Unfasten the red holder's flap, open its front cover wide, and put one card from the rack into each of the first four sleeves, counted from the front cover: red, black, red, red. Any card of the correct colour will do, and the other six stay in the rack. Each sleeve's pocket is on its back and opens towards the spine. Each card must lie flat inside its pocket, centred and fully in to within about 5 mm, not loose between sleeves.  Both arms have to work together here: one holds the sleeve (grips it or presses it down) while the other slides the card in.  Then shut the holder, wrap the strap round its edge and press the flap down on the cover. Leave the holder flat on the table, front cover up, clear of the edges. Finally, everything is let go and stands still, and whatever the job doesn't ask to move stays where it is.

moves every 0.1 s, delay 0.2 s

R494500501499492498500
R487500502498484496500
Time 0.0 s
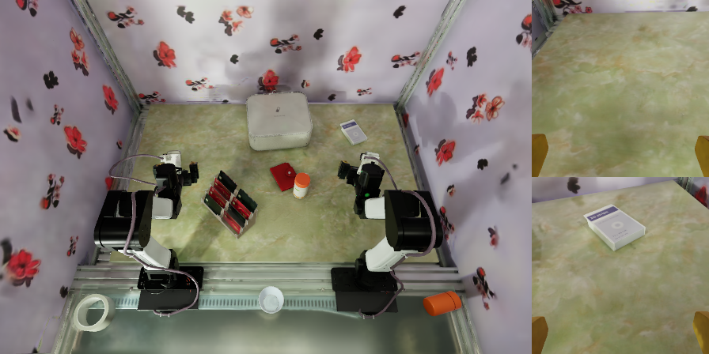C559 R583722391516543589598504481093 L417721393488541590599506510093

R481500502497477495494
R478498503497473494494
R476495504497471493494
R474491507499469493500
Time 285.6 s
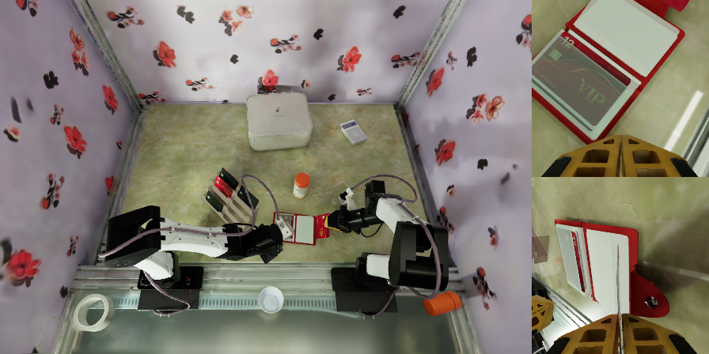C559 R547729336429569508569572492000 L508729323552578533552501415000

R499505498
R498508498
R496510498
R495509501
R493506503
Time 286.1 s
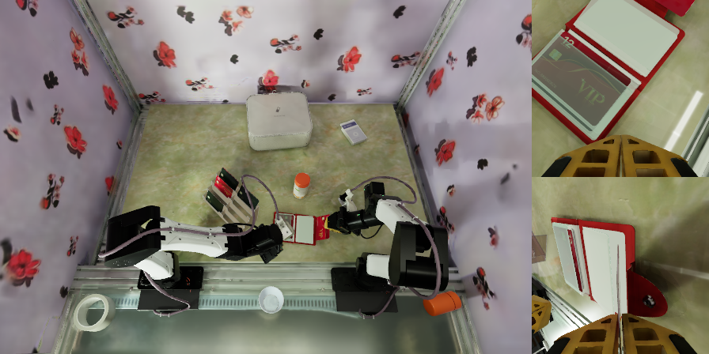C559 R547731335428569508569572491000 L508729323552578533552501415000

R492504504
R494503504
R494502504
R493501504
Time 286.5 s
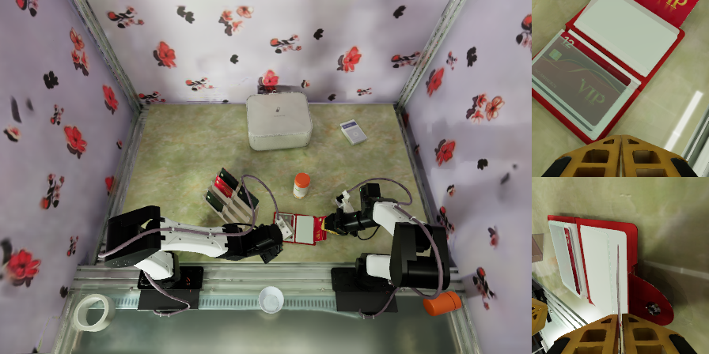C559 R545732335428569507569572492000 L508729323552578533552501415000

R491501504
R494500504
R498501505
R500501504
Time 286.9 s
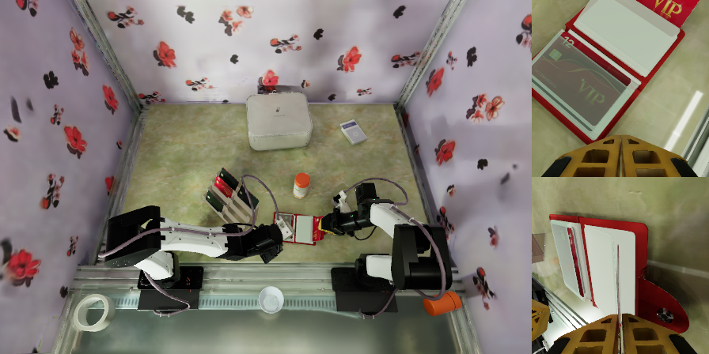C559 R542732334428569506569572491000 L508729323552578533552501415000

R501501503
R501501502
R501501502
R501501502
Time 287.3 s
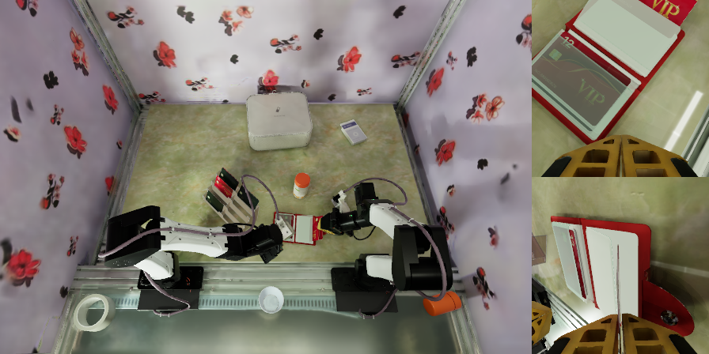C559 R542732335428569507568572491000 L508729323552578533552501415000

R501501502
hold
hold
hold
hold
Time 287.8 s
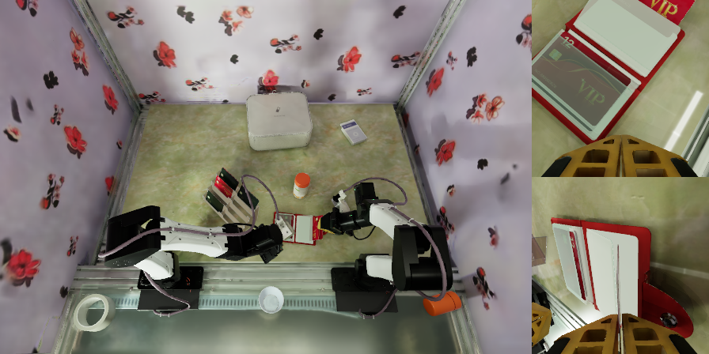C559 R542732335428569508569572491000 L508729323552578533552501415000

hold
hold
hold
R496494499
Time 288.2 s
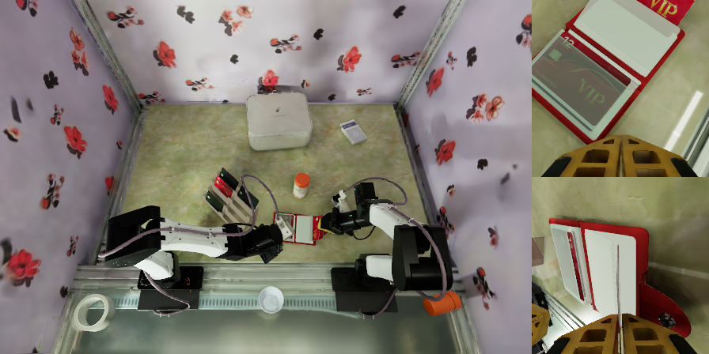C559 R542732335429570508569572491000 L508729323552578533552501415000

R492489497
R488483498
R486480500
R483481502498502500500
R481481504497503500500
